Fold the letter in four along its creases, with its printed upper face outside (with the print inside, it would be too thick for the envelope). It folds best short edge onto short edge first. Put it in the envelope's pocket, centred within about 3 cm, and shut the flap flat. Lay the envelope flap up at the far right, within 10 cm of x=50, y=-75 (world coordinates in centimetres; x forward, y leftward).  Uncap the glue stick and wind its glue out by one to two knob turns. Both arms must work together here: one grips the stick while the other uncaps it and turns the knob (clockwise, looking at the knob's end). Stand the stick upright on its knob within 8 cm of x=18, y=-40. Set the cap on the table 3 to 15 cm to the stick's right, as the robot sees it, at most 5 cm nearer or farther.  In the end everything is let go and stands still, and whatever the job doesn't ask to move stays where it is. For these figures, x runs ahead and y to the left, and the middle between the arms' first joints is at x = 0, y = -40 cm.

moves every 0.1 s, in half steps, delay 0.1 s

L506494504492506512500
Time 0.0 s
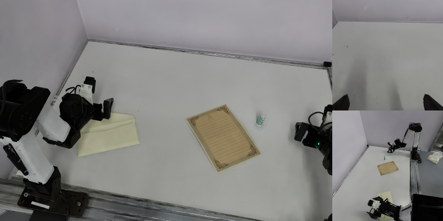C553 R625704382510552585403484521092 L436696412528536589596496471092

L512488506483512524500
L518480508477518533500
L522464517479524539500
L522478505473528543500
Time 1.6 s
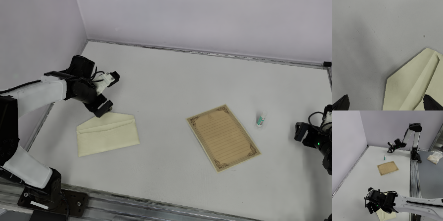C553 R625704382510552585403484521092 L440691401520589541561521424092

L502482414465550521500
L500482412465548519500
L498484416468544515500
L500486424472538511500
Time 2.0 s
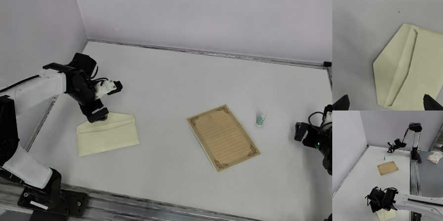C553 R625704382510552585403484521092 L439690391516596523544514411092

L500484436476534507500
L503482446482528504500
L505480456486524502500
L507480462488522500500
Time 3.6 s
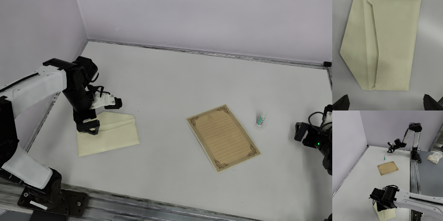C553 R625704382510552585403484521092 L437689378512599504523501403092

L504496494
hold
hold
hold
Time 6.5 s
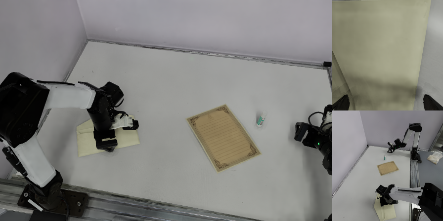C553 R625704382510552585403484521092 L446713375504600501519500402092

L480526491498494508479
L482522492498494508486
L482520490496494508500
L484520490496494508500
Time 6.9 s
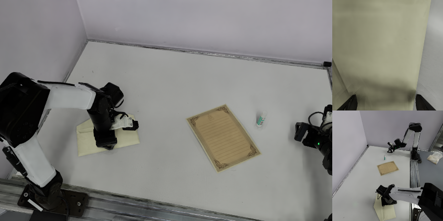C553 R625704382510552585403484521092 L446714375503600502519501402073

L482520492496494508500
L484520492496494506500
L482520492496494506500
L484520490496496506500
L484520490496496508500
L484520490496496508500
L484520490496496508500
L484520492496494508500
L484520490496496508500
L482494498496494506500
L480468505496492506500
L482468506496494506519
L486468508498494506520
L490474508500496504514
L494478508
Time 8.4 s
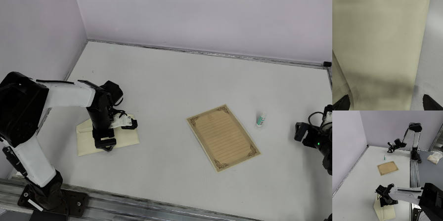C553 R625704382510552585403484521092 L445712375501600499520499402091

L496486510
L498492514
L498498514504496500500
L498502514504496500500
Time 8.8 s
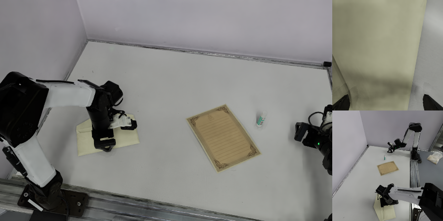C553 R625704382510552585403484521092 L444712374500600498520498402091

L498502514504496500500
L496502512
L496502510
L496502510
L494502508
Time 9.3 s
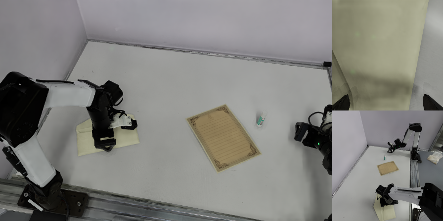C553 R625704382510552585403484521092 L444712375500600499520499402091

L494502508
L496500508
L498500506
L500498504
hold
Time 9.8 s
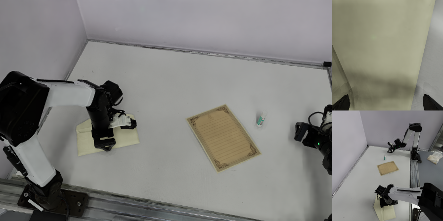C553 R625704382510552585403484521092 L444713375500600499522499402091

L502498504
L502498504
L502498502
L502498502
L502498502
L502498502
L502498502
L502498502
hold
L502498502
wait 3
L500500504
L500502506
L500508506
L500516502
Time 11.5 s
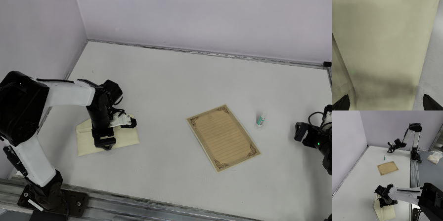C553 R625704382510552585403484521092 L444712376500600500522500403091

L498516500
L498518498
L496520494
L496518492
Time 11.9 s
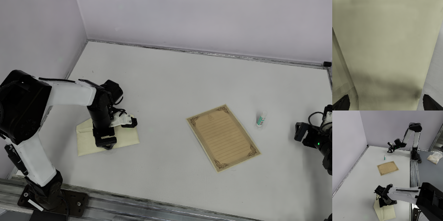C553 R625704382510552585403484521092 L444714377500600501523501403091

L494516490
L494516490
L494516490
L494516490498502502480
L494514490498502502480
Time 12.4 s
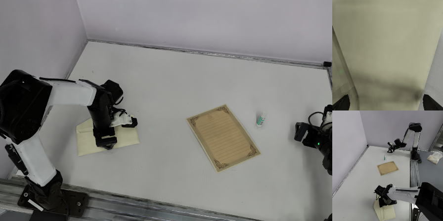C553 R625704382510552585403484521092 L445714377501600500523500403089

L494514492498502502486
L492516490
L494516490
L494514488
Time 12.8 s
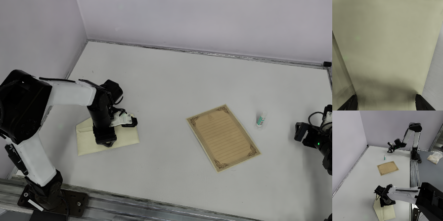C553 R625704382510552585403484521092 L445714378501600501523501403073

L494514488
L492514488
L494514488
L494514488
L494514488
L494514488
L494514488
L494514488
L492514488
L492492488
L492470490
L492472490498502502519
L492472492498502502520
L494476494500502500514
L496476496
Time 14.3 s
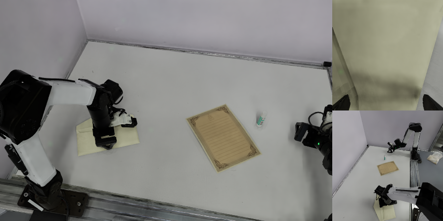C553 R625704382510552585403484521092 L444713377500600500523500403091

L498476498
L498476498
L498480498
L498486500
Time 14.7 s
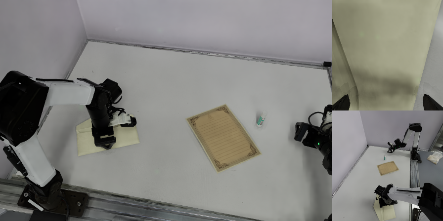C553 R625704382510552585403484521092 L444711377501600500523500403091

L500504500
L500516500
L500516500
L500520500
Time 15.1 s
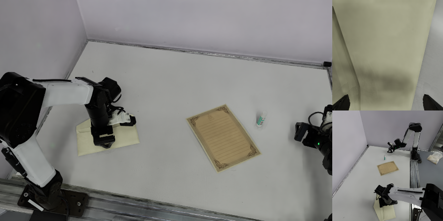C553 R625704382510552585403484521092 L444710377501600501522500402091

L500524498
L500530498
L500536498
L498536496
L496540492
L494542490
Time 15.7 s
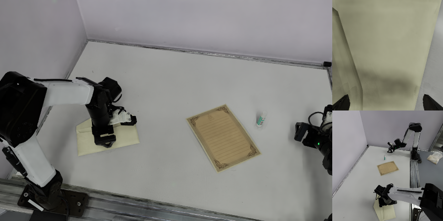C553 R625704382510552585403484521092 L444711378502600502522502402091

L492540488496500504500
L492538486494500504500
L492532488494500504500
L492530488494500504500
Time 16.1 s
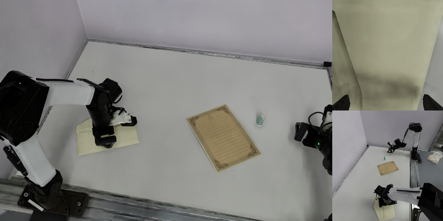C553 R625704382510552585403484521092 L444712378502600502522502402091

L492530488496500504500
L494528488
L494524488
L494518490
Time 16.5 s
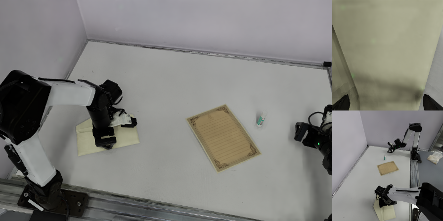C553 R625704382510552585403484521092 L444714378501600501522501402091

L494518490
L494518490
L496500488
L496482484
L496484484
L496484486
L496484490
L498484492
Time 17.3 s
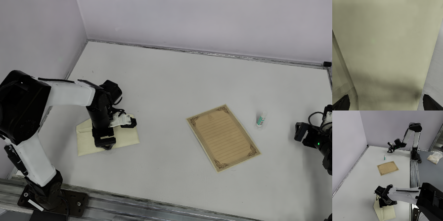C553 R625704382510552585403484521092 L444714377500600500522500402091

L500490494
L500494494
L500500496
L500504496
